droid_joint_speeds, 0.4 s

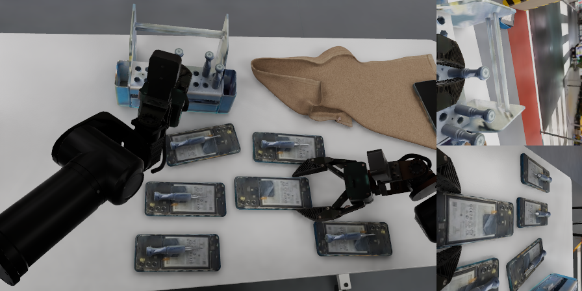R joints -21 -34 33 -68 -9 -11 66, 413 -112 6, 3 85 -53, 100 -3 0, 74. L joints -51 43 -72 -88 70 10 27, 652 146 120, 86 -24 -45, -27 -96 0, 13. Camera 152 207 889, 38 -16 -91, -6 -99 15

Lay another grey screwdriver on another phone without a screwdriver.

[0.00, 0.00, 0.00, 0.00, 0.00, 0.00, 0.00, 0.41, -0.14, 0.15, 0.09, -0.31, 0.19, 0.24, 0.14, 1.00]
